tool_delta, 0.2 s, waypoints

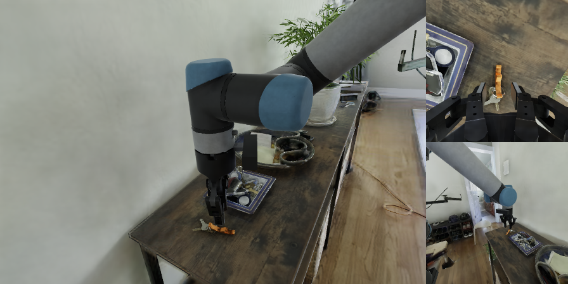R -12 344 389, 0 100 0, -16 0 -99, 36. Camera 410, -3 43 90, 100 8 0

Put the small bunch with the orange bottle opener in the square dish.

R500500510500500501490
